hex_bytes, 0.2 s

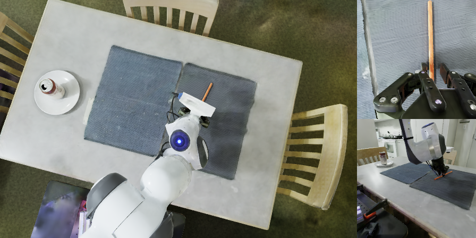R 92 1228 210, 23 87 44, 89 0 -46, 30. Camera 1253, 1 99 15, 100 -1 0

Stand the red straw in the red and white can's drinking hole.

7F87FF80D800800800A9B
